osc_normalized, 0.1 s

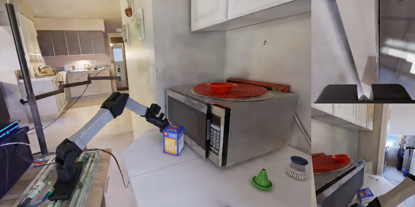R 522 301 59, 84 -19 -51, 51 -3 86, 0. Camera 295 -607 519, 12 95 -27, 99 -14 -5

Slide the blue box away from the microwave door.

[0.011, -0.033, 0.015, 0.005, -0.003, 0.002, 1.00]
